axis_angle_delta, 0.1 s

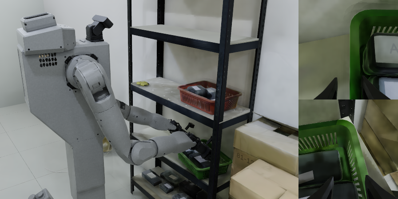R 734 -191 132, 71 -21 -67, -28 -96 -1, 41. L 784 107 91, 71 -7 -70, -9 -100 1, 31. Base. Camera -371 -1421 1096, 45 83 -34, 88 -48 0

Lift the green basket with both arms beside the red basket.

right position: 0.0 0.0 0.0; rotation: -0.44 -0.62 -0.65 0.1; gripper: 4.2
left position: 0.0 0.3 -0.3; rotation: 0.59 0.49 0.64 0.8; gripper: 3.0
